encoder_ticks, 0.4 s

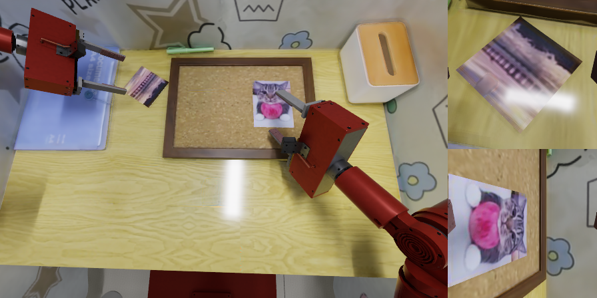R joints 107 -82 -99 -111 25 67 -87, 457 -178 101, 77 40 -50, 55 0 84, 93. L joints -138 -88 99 -54 -52 87 70, 582 216 73, 12 -71 -69, -98 -18 1, 94. Camera 276 -70 512, 24 3 -97, 2 -100 -3
3264,1115,916,788,2334,2809,1059,93,483,1046,3170,1431,1458,3033,2846,94

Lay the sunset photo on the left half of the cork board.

3264,1115,916,788,2334,2809,1059,94,470,1045,3171,1460,1448,3026,2870,94
